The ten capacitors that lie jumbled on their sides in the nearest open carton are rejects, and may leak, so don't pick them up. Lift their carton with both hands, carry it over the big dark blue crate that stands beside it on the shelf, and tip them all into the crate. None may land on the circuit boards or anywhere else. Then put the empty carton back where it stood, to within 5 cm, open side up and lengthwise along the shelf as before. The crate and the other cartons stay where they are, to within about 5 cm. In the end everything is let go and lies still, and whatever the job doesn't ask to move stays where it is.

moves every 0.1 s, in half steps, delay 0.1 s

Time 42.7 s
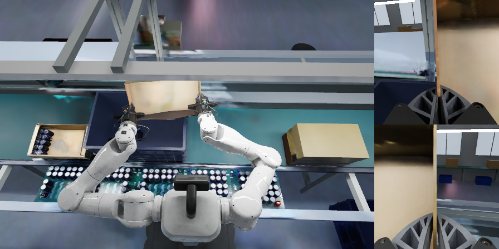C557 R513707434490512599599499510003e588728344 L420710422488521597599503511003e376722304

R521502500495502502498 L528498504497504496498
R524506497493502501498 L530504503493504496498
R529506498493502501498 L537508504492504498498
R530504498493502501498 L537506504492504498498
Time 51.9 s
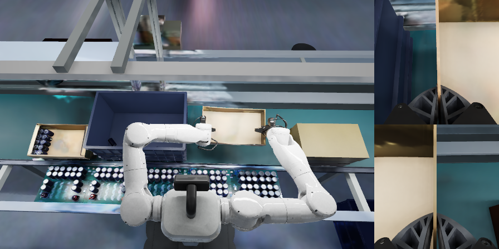C557 R609764412506571570600499493003e620713290 L517764417505577564600501492003e440690359

R505526503497498501498 L508530493
R506526501 L508532493496500500498
R506526501497500501498 L510532494
R504528500 L508532493496500500498
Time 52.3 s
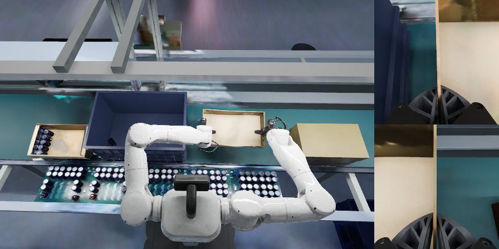C557 R610770412505573568600499494003e620714291 L518770416504578562600501492003e442692360

R504528502497500501498 L507530495
R504516502 L507520495
R504516502 L507520495496500500498
R504522502498500499498 L507526495
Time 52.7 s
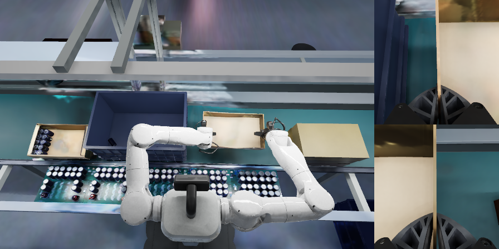C557 R611775412505574567600500494003e620715293 L519775416504579561600500493003e443695361

R504528502496498500498 L507532492496500500498
R504528502 L507532492496500500498
R504526502497500501498 L508532493496500500498
R504528502 L507532495
